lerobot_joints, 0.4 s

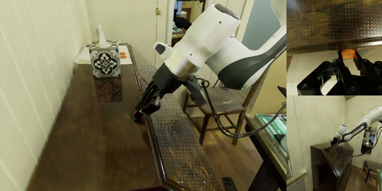R joints -20 8 33 -119 -32 160 37, 686 151 405, 58 1 -82, -2 100 0, 31. Camera 643 598 744, 6 -84 -54, -100 -7 0
{"j1.pos": -19.6, "j2.pos": 8.1, "j3.pos": 32.6, "j4.pos": -118.9, "j5.pos": -31.6, "j6.pos": 159.6, "j7.pos": 37.3, "grip.pos": 35}

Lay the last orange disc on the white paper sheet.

{"j1.pos": -20.1, "j2.pos": 6.2, "j3.pos": 33.5, "j4.pos": -117.7, "j5.pos": -25.6, "j6.pos": 157.1, "j7.pos": 32.4, "grip.pos": 0}
